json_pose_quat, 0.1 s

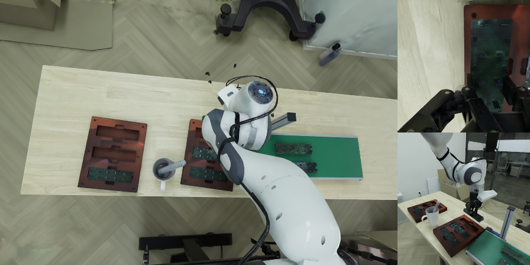R 668 -61 120, -1 0 -100, -98 18 1, 40. Camera 454 204 1004, 20 -18 -96, -3 -98 18
{"arm": {"position": [0.668, -0.061, 0.120], "rotation": [0.005, 0.640, -0.768, -0.003], "gripper": 0.040}}

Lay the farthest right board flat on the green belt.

{"arm": {"position": [0.628, -0.086, 0.149], "rotation": [0.006, 0.643, -0.766, 0.003], "gripper": 0.000}}
